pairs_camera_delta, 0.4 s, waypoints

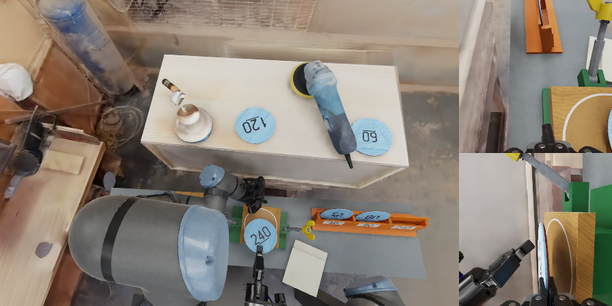R 111 354 882, 13 -85 50, 1 51 86, 5. L 135 192 946, 63 39 67, -13 90 -41, 0. Camera 1770, -3 -35 -94

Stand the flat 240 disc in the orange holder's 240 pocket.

R: position x=+79 y=-94 z=-41 rotation rx=-2.5 ry=+3.4 rz=+17.3 grip=-5 | L: position x=+0 y=+0 z=+0
